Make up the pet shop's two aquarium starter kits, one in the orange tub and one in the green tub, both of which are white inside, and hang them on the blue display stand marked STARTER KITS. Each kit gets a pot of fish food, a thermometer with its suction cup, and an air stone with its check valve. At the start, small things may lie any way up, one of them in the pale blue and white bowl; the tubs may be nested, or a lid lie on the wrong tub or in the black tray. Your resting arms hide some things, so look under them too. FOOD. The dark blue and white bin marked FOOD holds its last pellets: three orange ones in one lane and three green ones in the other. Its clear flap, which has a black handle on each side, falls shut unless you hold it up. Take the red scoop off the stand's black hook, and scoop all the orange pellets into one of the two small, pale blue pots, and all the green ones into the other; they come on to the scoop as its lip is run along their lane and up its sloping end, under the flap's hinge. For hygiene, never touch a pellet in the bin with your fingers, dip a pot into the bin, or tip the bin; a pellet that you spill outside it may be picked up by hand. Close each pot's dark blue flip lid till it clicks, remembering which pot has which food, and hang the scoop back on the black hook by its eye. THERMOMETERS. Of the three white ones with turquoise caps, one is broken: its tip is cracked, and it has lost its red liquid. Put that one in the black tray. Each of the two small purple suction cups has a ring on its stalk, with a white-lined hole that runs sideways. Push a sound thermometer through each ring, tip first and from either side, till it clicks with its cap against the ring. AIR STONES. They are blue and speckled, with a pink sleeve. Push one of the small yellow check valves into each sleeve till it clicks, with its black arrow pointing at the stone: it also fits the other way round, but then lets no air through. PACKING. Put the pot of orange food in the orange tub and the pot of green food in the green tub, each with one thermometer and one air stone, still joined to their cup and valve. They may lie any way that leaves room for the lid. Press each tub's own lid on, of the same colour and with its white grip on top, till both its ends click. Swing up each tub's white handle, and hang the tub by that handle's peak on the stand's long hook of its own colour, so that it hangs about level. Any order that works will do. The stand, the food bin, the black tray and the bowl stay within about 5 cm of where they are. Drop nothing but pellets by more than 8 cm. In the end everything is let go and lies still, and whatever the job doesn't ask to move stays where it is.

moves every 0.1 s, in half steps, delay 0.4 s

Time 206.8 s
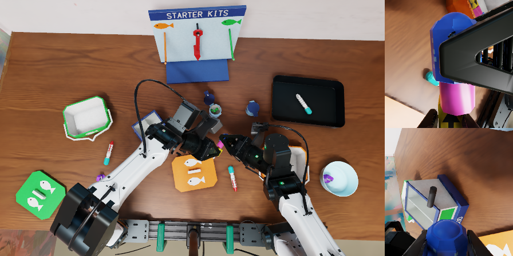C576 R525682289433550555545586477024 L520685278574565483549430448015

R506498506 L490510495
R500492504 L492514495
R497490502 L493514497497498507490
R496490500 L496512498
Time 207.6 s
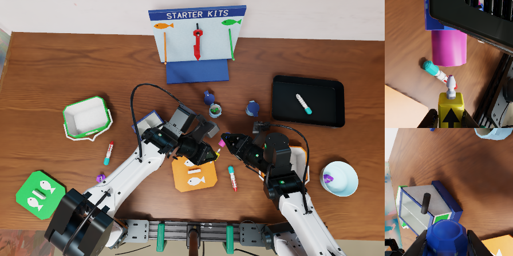C576 R527683290436552557548585476024 L517685275574565481549429449015

R497496499 L500506500
R497496499 L500504500
R497496499 L502504499
R497496499
hold
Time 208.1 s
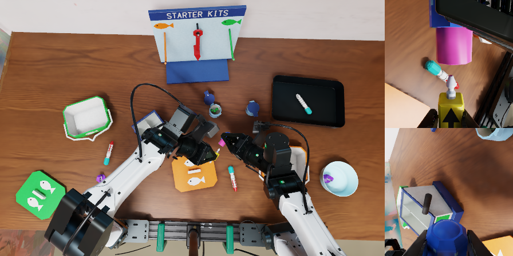C576 R526683290436552557547585476024 L517685275573566482550430448015

hold
hold
L500498500
L499494503499498498490
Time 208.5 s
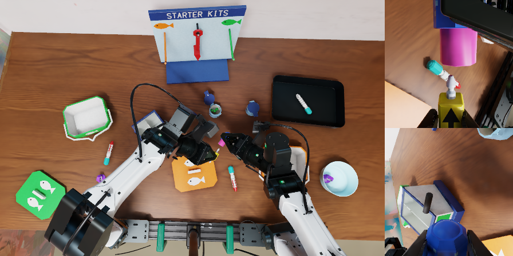C576 R526683290436551557547585477024 L517686275573566482550431448015

L499490503
L500486504501498497490
L503486505
L504484507
L504484507
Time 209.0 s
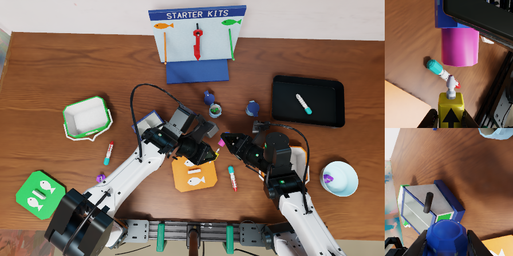C576 R526682290435551557547585477024 L517686275573566482551430449015

L504484507
L505484508
L505484508
L504484507
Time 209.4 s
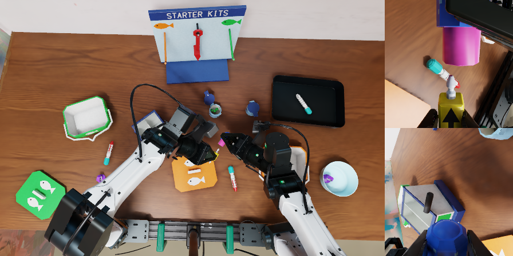C576 R526682290435551557547585477024 L517686275572566482551430450015

L504484507
L503488505
L502490503
L501492502
L501494502
L500494500
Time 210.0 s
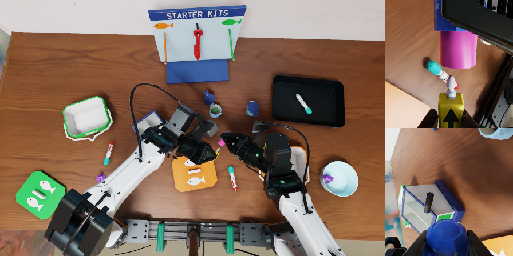C576 R526682290435551557547585477024 L517685275573566482551430450015

L500496500
L500496500
L500496500
hold
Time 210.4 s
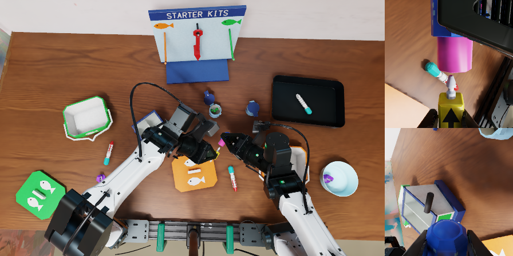C576 R526682290435551557547585477024 L517684276573566482551430450015

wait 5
L498500501
L498498501
L497496502498502501490
L498496504499504503490
L499496506
L500504504
L500510500
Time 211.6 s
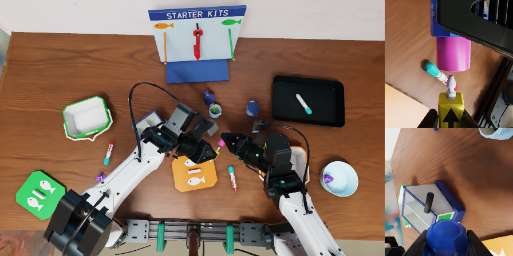C576 R526682290435551557547585477024 L517684276573566482551430450015

L500510500
L500510500
L500510500
L500510500
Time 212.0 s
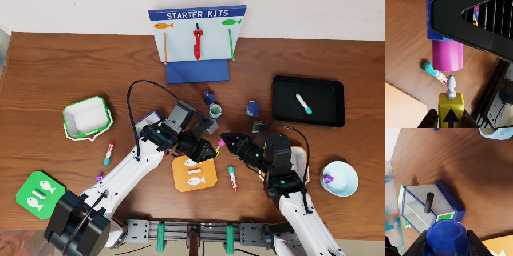C576 R526682290435551557547585477024 L517682276573566482551430450015

L500510500
L500510500
L500508500
hold
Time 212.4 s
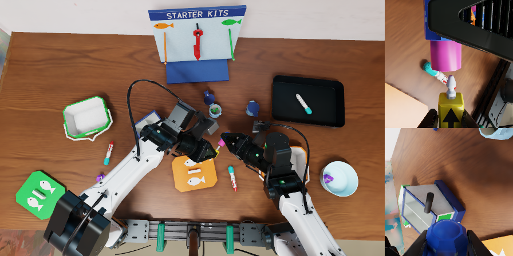C576 R526682290435551557547585477024 L517682276573566482550430449015

hold
hold
L501500502
L503500501
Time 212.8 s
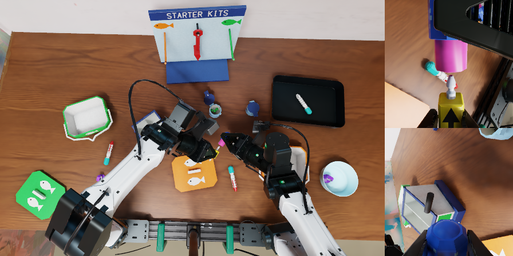C576 R526682290435551557547585477024 L517683276572566481550430449015

L504500502
L505500504
L506498506
L507498507
L508498509
L509498511
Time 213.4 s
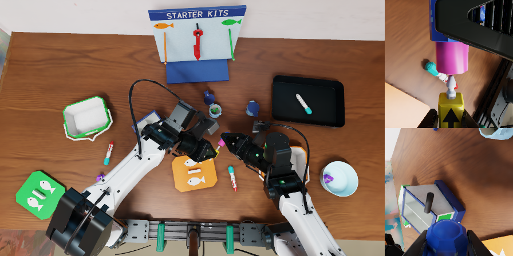C576 R526682290435551557547585477024 L517683277572566481550430449015

L510498512
L512496511
L510498508
L509496511
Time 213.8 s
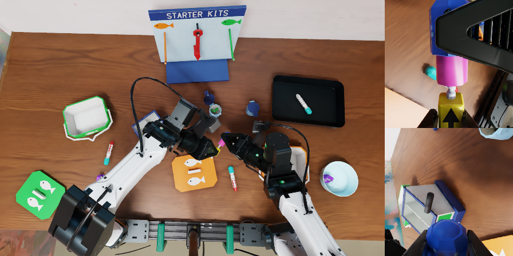C576 R526682290435551557547585477024 L518683278573566481550430449015

R498500497 L513496513
R498500497 L512496511
R495500496 L510496512
R497500495 L510496512
